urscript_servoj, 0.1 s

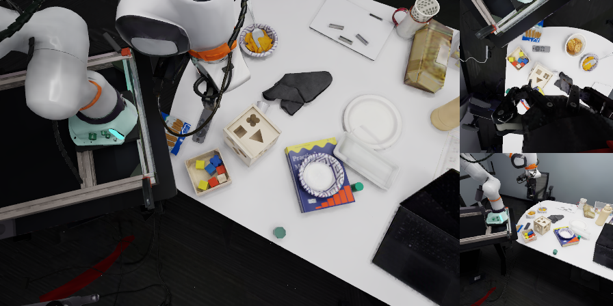R joints -12 -37 -7 -155 -3 121 12, 336 -112 407, 4 2 -100, 49 87 4, 75. Camera 287 -425 1054, 5 24 -97, 97 -23 0
servoj([-0.2175, -0.6395, -0.1168, -2.7050, -0.0473, 2.1143, 0.2040])
rq_move(35)

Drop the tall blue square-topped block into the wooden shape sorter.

servoj([-0.3126, -0.5580, -0.1576, -2.8472, -0.0987, 2.3417, 0.2586])
rq_move(55)
